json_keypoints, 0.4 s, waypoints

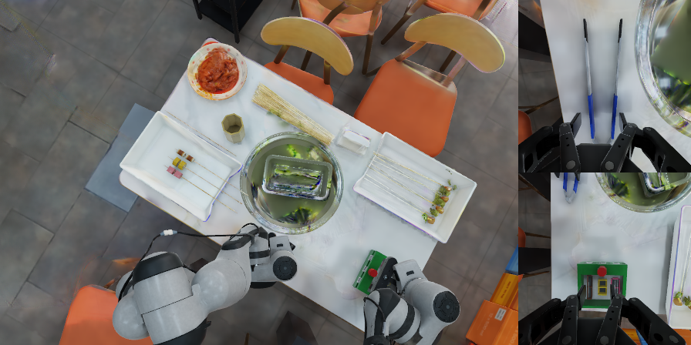R 412 -296 212, 0 9 -100, 100 6 0, 44. L 284 19 27, 0 0 -100, 99 -11 0, 66. Camera 352 144 1475, 12 8 -99, 52 -85 0
{"right": {"points": [413.0, -306.1, 331.3, 380.4, -297.6, 211.7, 444.5, -293.8, 211.8]}, "left": {"points": [283.1, 19.6, 147.3, 326.4, 14.4, 27.5, 240.7, 23.6, 27.1]}}

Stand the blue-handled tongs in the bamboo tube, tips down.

{"right": {"points": [412.8, -306.5, 331.2, 380.4, -297.7, 211.7, 444.1, -293.9, 211.7]}, "left": {"points": [287.6, 15.9, 134.2, 329.9, 10.7, 14.1, 244.5, 19.7, 14.3]}}
